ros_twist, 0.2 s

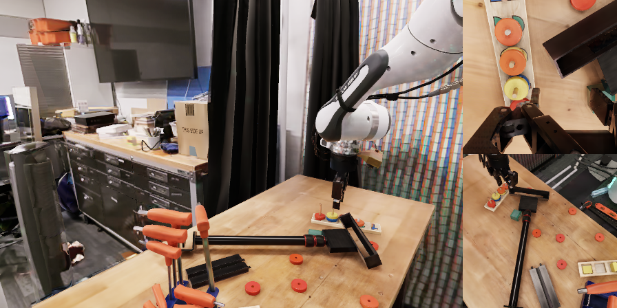R 469 -330 104, 1 2 -100, -26 97 1, 52. Camera 153 463 475, 68 -69 -25, -72 -70 -2

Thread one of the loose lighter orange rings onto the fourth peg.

twist: {linear: {x: -0.082, y: 0.107, z: 0.005}, angular: {x: 0.00, y: 0.00, z: 0.01}}
gripper: {position: 0.051}
